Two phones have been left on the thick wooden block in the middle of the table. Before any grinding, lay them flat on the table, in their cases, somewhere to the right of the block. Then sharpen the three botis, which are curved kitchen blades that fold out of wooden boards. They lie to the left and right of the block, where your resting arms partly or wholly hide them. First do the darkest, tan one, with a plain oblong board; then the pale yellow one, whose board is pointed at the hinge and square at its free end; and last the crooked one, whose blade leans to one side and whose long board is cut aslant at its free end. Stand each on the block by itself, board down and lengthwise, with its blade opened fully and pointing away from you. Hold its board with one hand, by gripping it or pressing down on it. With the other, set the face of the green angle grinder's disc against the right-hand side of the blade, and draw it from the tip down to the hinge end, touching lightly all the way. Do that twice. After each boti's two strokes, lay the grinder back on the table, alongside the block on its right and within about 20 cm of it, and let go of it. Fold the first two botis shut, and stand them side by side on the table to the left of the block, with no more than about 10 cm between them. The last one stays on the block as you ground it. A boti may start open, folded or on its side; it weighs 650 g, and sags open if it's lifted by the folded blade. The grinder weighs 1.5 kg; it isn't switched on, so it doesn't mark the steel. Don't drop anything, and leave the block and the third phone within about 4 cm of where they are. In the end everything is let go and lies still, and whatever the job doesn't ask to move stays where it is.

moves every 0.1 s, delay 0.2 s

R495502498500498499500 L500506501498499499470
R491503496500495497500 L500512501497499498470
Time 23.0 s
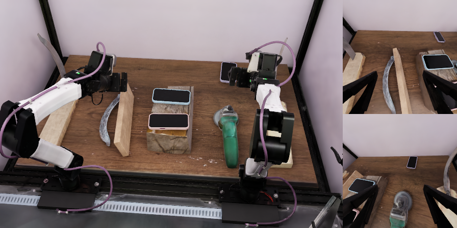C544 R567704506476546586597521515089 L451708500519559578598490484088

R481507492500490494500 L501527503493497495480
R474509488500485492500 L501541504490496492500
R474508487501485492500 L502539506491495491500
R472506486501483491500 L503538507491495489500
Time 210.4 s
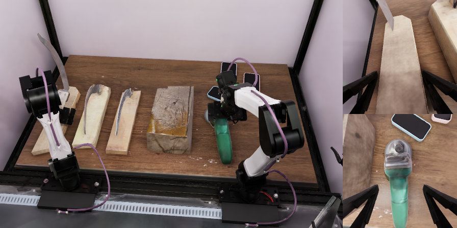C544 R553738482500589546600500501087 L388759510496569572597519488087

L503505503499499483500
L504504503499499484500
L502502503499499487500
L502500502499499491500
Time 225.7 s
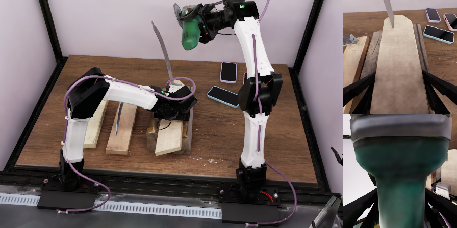C544 R513657509418544537541590484063 L505737492509566574599500489081

R471481495504486510490 L498503498
R476484493504486509490 L498503498
R480486493505486509490 L498503498
R483487493505487508490 L498503498
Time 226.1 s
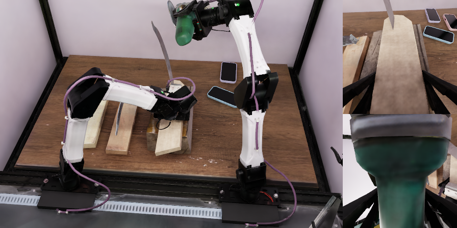C544 R508654510416542535538591483063 L505737492509566574599499489081

R483488493505487508490 L498503498
R483488493505487508490 L498503498
R484488493505487508490 L499503499
R485487493506487508490 L499503499
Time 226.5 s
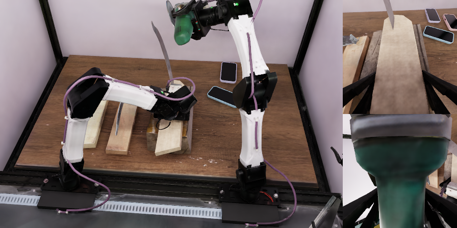C544 R507654510416542535538591482063 L505737492509566574599499488081

R486485492506488508490 L499503499
R487482491507488508490 L499502499
R489481491508489508490 L498502499
R491482493508490508490 L498502499
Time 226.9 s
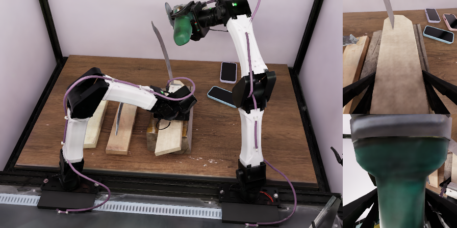C544 R506656510415542533538591481063 L505737492509566574599499488081

R493483496508493506490 L498502499
R494485498507495505490 L498502499
R496488501507497504490 L498502499
R498489503507498503490 L498502499
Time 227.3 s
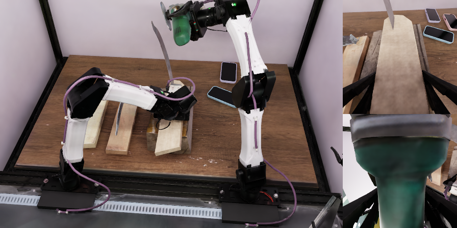C544 R504654508412538527535592484063 L505737492509566574599499488081

R499490505507500502490 L498502499
R500493506507500502490 L499502499
R500496506507501502490 L498502499
R500499506507501502490 L498502499
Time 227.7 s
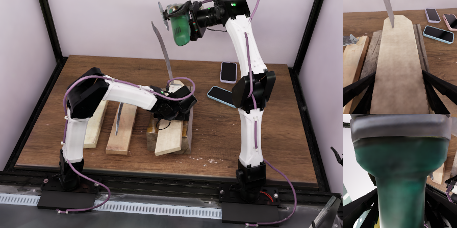C544 R503654507410537524534593485063 L505737492509566574599499488081

R502496503508502502490 L498502499
R503484499510502502490 L499502499
R504472496513502503490 L499501499
R504464494515502503490 L499501499
